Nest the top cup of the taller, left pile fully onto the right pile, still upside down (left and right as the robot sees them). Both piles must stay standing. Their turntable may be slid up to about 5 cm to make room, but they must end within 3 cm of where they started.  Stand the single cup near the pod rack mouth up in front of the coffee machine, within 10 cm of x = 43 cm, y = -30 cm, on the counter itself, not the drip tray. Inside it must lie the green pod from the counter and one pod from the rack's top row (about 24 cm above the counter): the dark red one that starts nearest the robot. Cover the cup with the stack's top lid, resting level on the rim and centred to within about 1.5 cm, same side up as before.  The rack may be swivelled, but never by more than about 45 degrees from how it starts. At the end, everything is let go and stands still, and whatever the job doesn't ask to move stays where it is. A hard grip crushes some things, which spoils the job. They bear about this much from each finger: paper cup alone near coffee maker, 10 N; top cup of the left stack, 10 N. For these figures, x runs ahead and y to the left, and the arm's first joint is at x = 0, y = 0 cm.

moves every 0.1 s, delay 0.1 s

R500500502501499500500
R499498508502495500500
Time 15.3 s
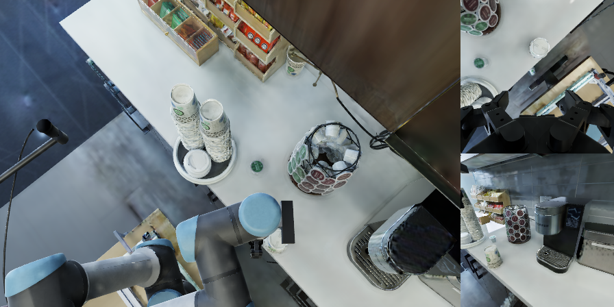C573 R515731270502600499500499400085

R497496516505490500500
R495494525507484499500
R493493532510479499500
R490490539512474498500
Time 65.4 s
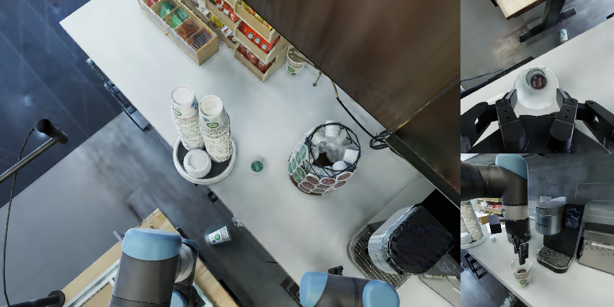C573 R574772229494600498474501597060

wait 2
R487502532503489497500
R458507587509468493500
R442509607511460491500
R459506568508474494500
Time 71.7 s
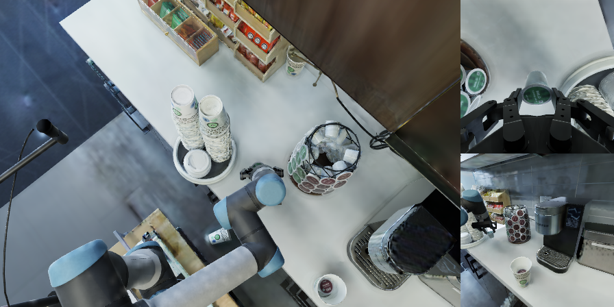C573 R523784323497591541400499493044

R500492500
R501497501
R500497501
R500498501
R500498500
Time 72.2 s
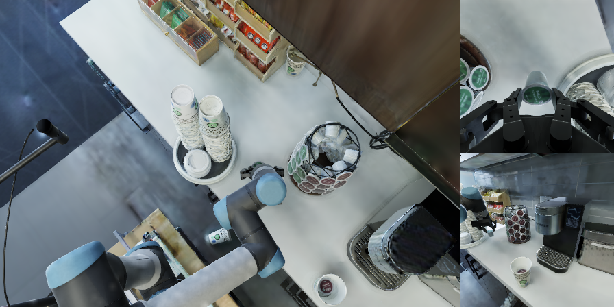C573 R523782323497591542400499493044

hold
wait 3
R509496491499504499490
R532488467499513497490
R557478435498525495490
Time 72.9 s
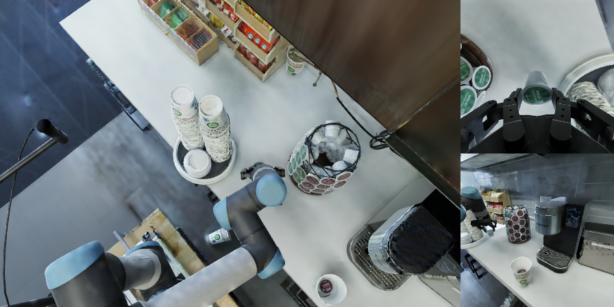C573 R527780320500591541400501499044

R568473413497533493490
R558475411497533493490
R537483434497524495490
R516493467499512498490
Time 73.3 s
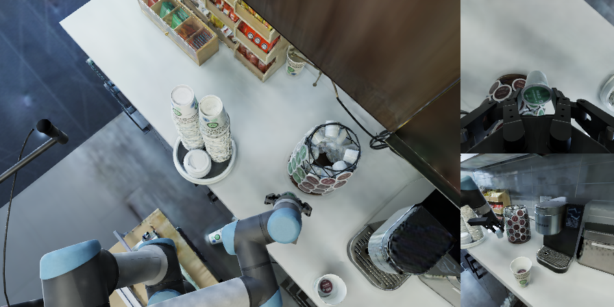C573 R547771293521591535406509533044

R503499491499503500490
hold
hold
hold
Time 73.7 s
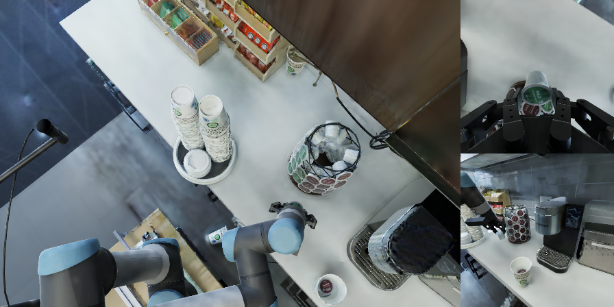C573 R549770288524591533408510538044

hold
R509500488500506501490
R530497459502521502490
R553493418503541503490
R564490383505555503490
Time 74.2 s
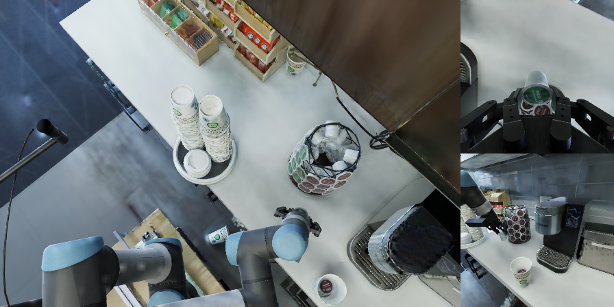C573 R555770279528591530415508553044

R557488368505559503490
R541489378506552501490
R522492414504536500490
R509496459502517500490
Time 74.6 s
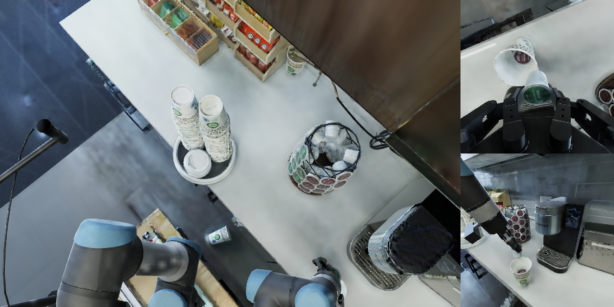C573 R573766236540591513467501594044

R502498489500504500490
hold
hold
hold
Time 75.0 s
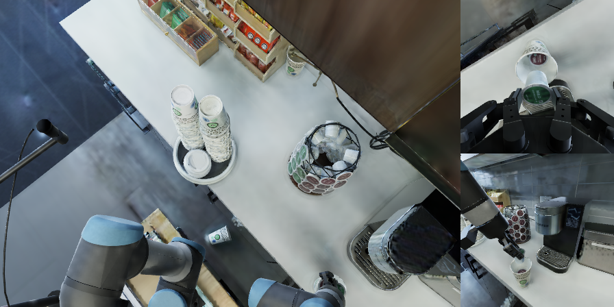C573 R575765229541591510476500597044

hold
R501514500
R501539500
R500549500
R499532500
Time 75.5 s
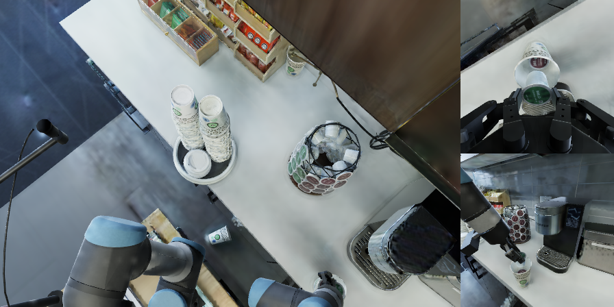C573 R575773229541591510476501597044

R499510500
hold
hold
hold
R500501500500500500516
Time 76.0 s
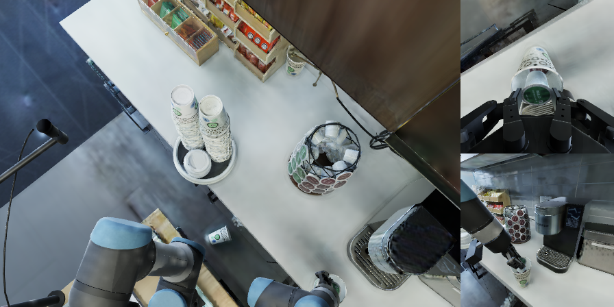C573 R575778229541591510476501597044

R500501500500500500516
R500501500500500500516
R499501500500500501508
hold
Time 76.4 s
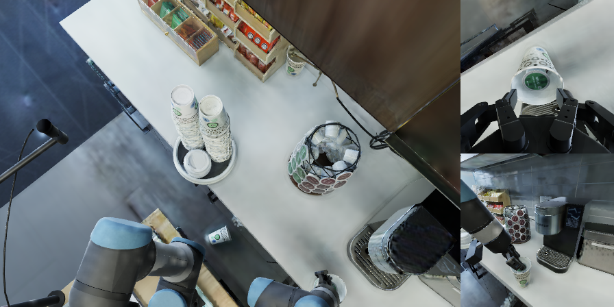C573 R575778229541591510476501597060

hold
hold
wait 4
R501494500
R501488500
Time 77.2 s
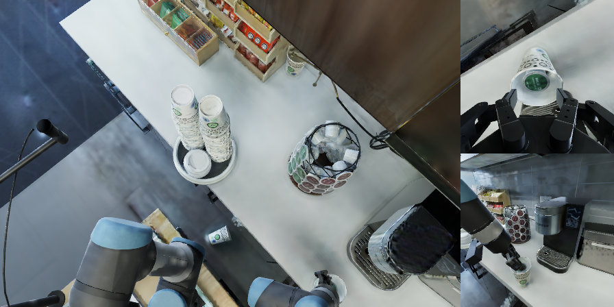C573 R575778229540591510476500597060

R501486500
R500485500500500499525
R500484500500500499525
R500484500500500499524
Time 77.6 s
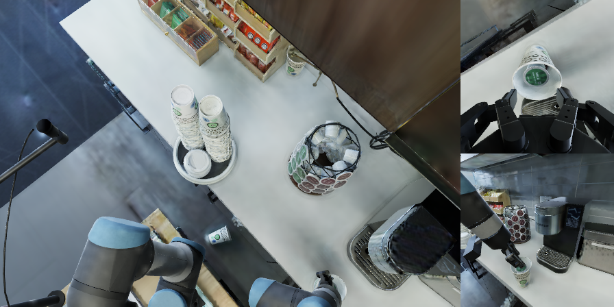C573 R575774229540591510476500597068

R500490500500500500510
R500496500
R500498500
hold
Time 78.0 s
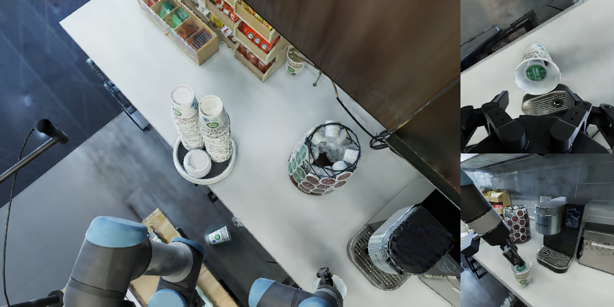C573 R575771229540591510476500597085

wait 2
R499499506
R496500520500497499500
R491501541500493498500
R483502562500488496500
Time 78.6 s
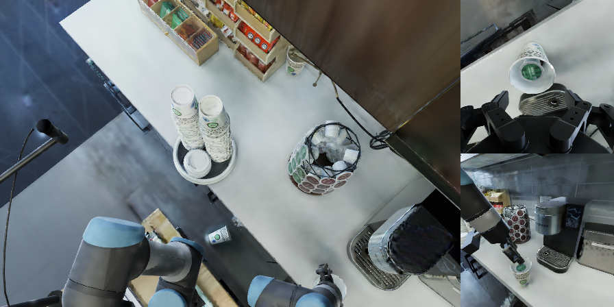C573 R574771233541591511473500596085

R473503579501484496500
R461505592501481495500
R448506600502479495500
R434506603503478494500
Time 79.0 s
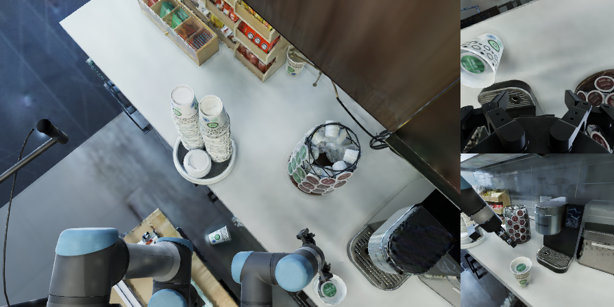C573 R564772262543588520454502589085

R420505601504476495500
R408506595504475495500
R398506585505475495500
R393506572505475496500
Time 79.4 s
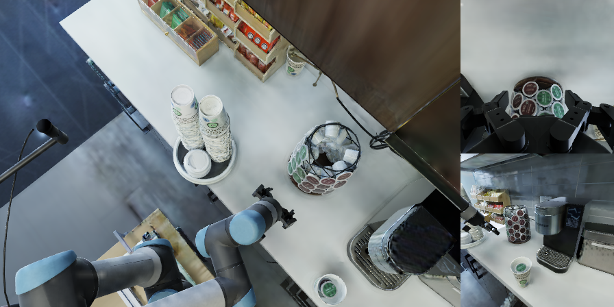C573 R535773299540584537430502571085

R391506558506476497500
R393506544505477498500
R400505531506480498500
R411504520505482499500
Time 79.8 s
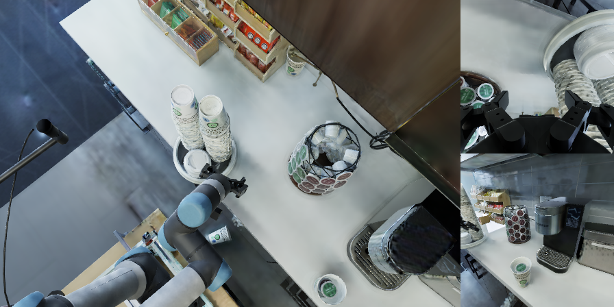C573 R491775321528578555410501544085

R426504511504485499500
R444504505503489500500
R466503501502493500500
R485503499
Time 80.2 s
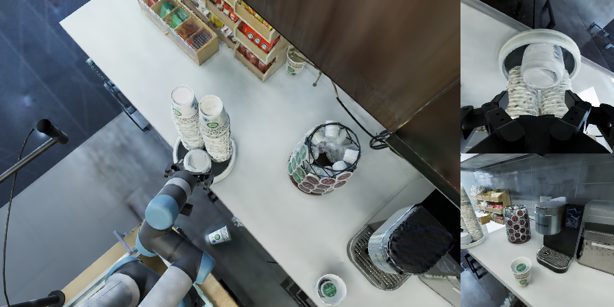C573 R469775325519575563404500529085

R496502499
R498503499
R499502499
R499502499
R499502499
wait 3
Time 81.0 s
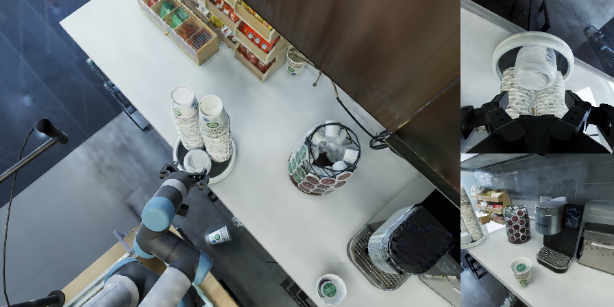C573 R468776324519575563404500529085

hold
R503507507
R508522521
R512538532
R510537529
R505521515
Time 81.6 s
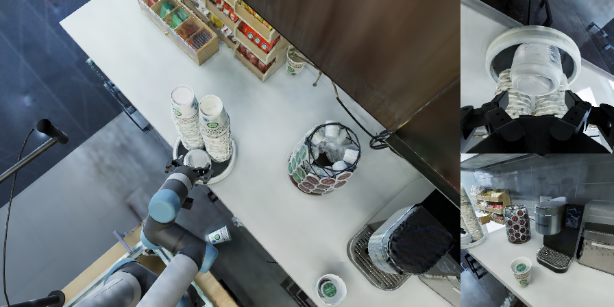C573 R472786333519575563404500529085

R501505504
hold
hold
hold
R501499501500500500475
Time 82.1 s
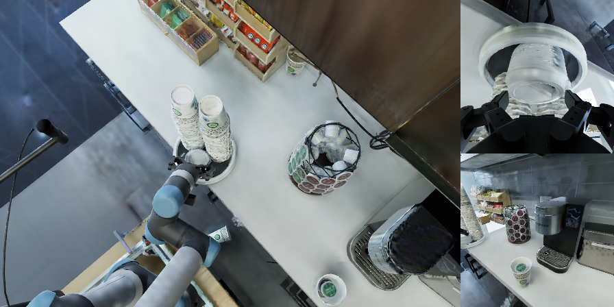C573 R472788334519575563404500529085

R501499501500500500475
R500499501500500500476
R500500500500500500485
R500500500500500500485
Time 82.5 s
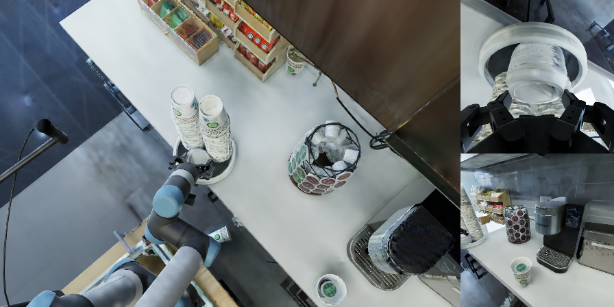C573 R472788334519575563404500529075

R501500500500500500485
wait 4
R499494499
R499488499
R499488499
R499488497
R498487495
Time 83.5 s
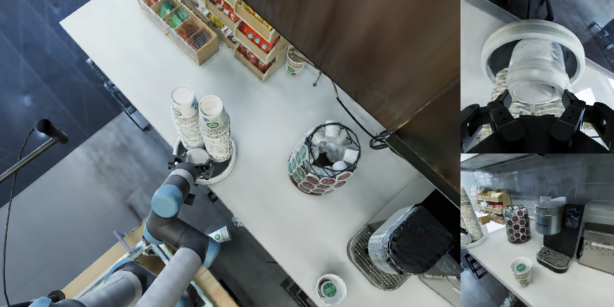C573 R472785333519576563404500529075

R498488495
R499487497
R499486498
R500487498
